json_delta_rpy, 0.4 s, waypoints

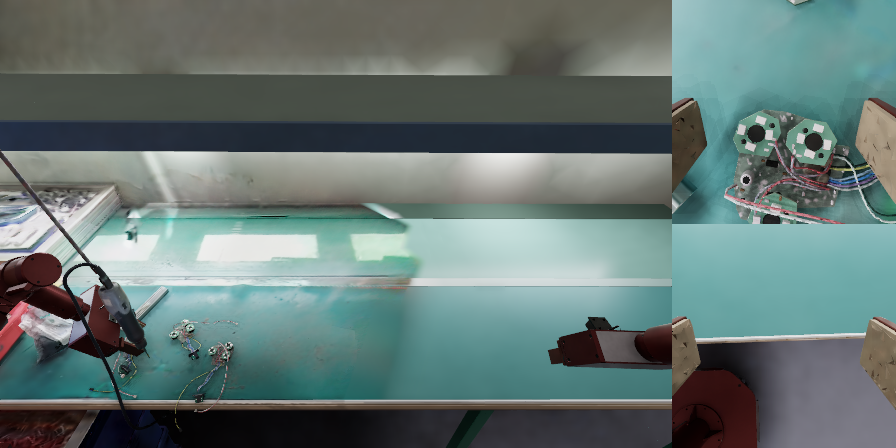R 419 -424 187, 41 -1 -91, -3 -100 0, 74. L 560 473 21, 17 -38 -91, -91 -41 0, 67. Base. Camera 124 1 708, 79 0 -61, 0 -100 0

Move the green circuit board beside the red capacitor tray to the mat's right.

{"right": {"position": {"x": -0.1, "y": -0.1, "z": 0.0}, "rotation": {"roll": 0.1, "pitch": 0.0, "yaw": 0.0}}, "left": {"position": {"x": 2.8, "y": 4.1, "z": 12.6}, "rotation": {"roll": -0.6, "pitch": -0.4, "yaw": 1.2}, "grip": 0.00}}
